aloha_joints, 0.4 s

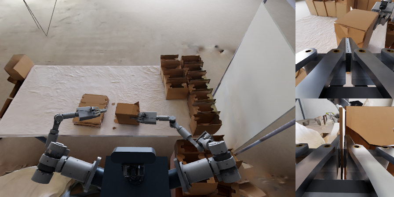R joints -67 94 66 -62 117 52 -106, 447 83 145, 8 99 -10, 100 -8 0, 2. L joints 73 79 -101 -100 -77 70 48, 471 298 209, 40 -81 -42, -90 -44 -1, 0. Camera -155 -49 1306, 56 1 -83, 1 -100 0
[1.270, 1.383, -1.759, -1.741, -1.337, 1.216, 0.836, 0.00, -1.163, 1.639, 1.156, -1.077, 2.042, 0.910, -1.849, 0.02]

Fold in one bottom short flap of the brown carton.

[1.271, 1.389, -1.750, -1.746, -1.330, 1.215, 0.821, 0.00, -1.074, 1.507, 1.021, -1.271, 1.876, 0.763, -1.447, 0.00]
